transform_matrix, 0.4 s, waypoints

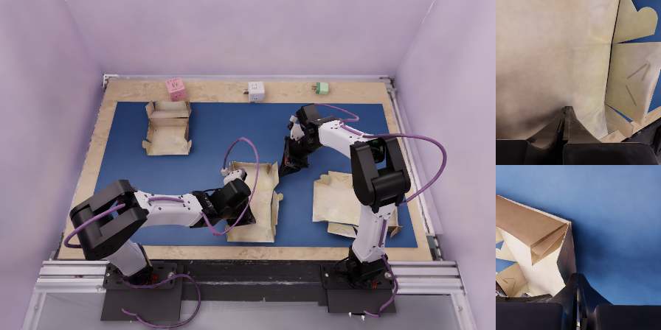R 320 -103 39, 3 51 -86, -3 -86 -51, 0. L 167 -10 20, 35 -49 -80, -3 -86 51, 0. Camera -163 6 959, 48 0 -88, 0 -100 0
right matrix: 0.999 -0.034 0.033 0.320 -0.046 -0.859 0.511 -0.103 0.012 -0.512 -0.859 0.039; gripper: 0.000
left matrix: 0.936 -0.035 0.351 0.167 0.151 -0.860 -0.488 -0.010 0.319 0.509 -0.800 0.020; gripper: 0.000

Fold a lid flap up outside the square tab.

right matrix: 0.998 -0.037 0.044 0.323 -0.055 -0.829 0.556 -0.093 0.016 -0.558 -0.830 0.043
left matrix: 0.936 -0.033 0.351 0.167 0.140 -0.878 -0.458 -0.005 0.323 0.478 -0.817 0.015
